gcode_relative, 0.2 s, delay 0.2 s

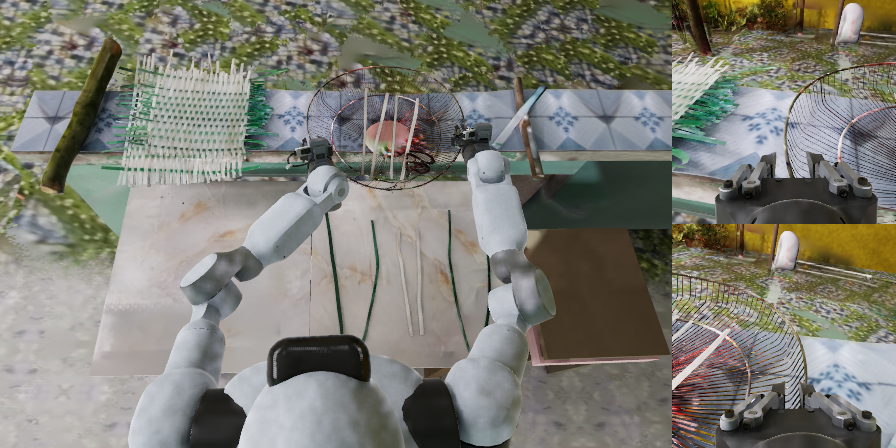R 822 -439 163, 86 -5 -50, 0 -99 11, 15. L 783 13 184, 86 12 -50, 14 -99 0, 35. Camera 6 -10 1223, 43 -3 -90, -6 -100 1

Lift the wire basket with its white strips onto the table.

T1 G91 G1 X0.0 Y1.9 Z-0.5 A0.1 B0.0 C0.1 S0.0
T2 G91 G1 X-0.4 Y-1.0 Z-0.6 A0.1 B0.2 C-0.4 S0.0
